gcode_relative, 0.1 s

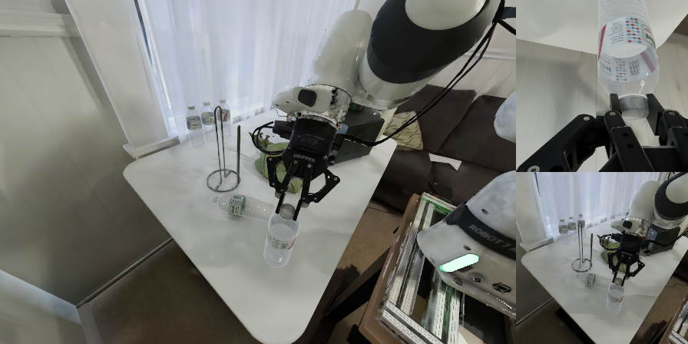R 298 306 196, -22 56 -80, -93 -36 1, 29. Camera 199 505 457, 53 -57 -63, -70 -72 6

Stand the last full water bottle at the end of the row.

G91 G1 X7.0 Y0.8 Z8.1 A0.0 B-0.1 C-0.9 S0.0
